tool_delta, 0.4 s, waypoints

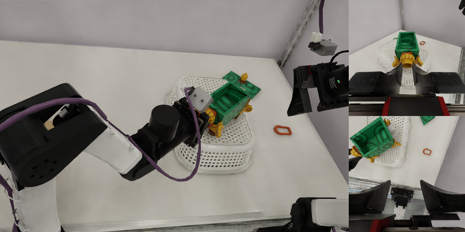R 413 464 537, -19 82 54, 94 0 33, 90. L 181 563 547, 67 1 74, 74 1 -67, 29. Camera 731, 14 71 69, 98 -19 0

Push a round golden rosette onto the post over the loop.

R500500500500500500501 L500500502500500500532
